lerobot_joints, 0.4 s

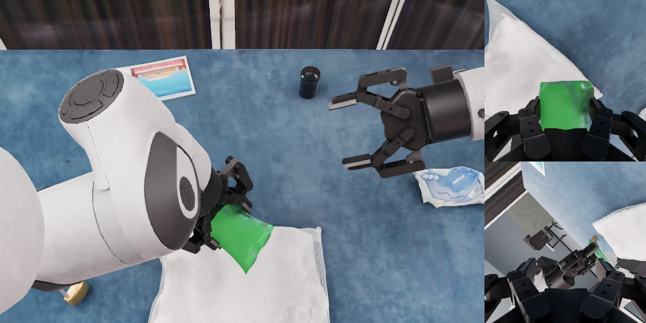R joints -75 16 60 -137 56 107 -52, 449 -157 215, -1 94 -34, -69 -25 -68, 74. L joints -56 -4 25 -153 -42 154 -82, 364 2 122, -2 -36 -93, 70 -67 25, 56. Camera 81 -6 817, 48 -2 -88, -4 -100 0
{"right_j1.pos": -75.1, "right_j2.pos": 16.1, "right_j3.pos": 60.2, "right_j4.pos": -136.8, "right_j5.pos": 56.0, "right_j6.pos": 107.0, "right_j7.pos": -51.7, "right_grip.pos": 87, "left_j1.pos": -56.0, "left_j2.pos": -4.2, "left_j3.pos": 25.4, "left_j4.pos": -153.4, "left_j5.pos": -41.7, "left_j6.pos": 153.6, "left_j7.pos": -82.2, "left_grip.pos": 66}

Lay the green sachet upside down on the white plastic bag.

{"right_j1.pos": -74.9, "right_j2.pos": 15.9, "right_j3.pos": 59.8, "right_j4.pos": -136.9, "right_j5.pos": 56.1, "right_j6.pos": 107.0, "right_j7.pos": -51.9, "right_grip.pos": 87, "left_j1.pos": -49.4, "left_j2.pos": -5.2, "left_j3.pos": 13.8, "left_j4.pos": -156.6, "left_j5.pos": -2.6, "left_j6.pos": 153.3, "left_j7.pos": -122.6, "left_grip.pos": 65}
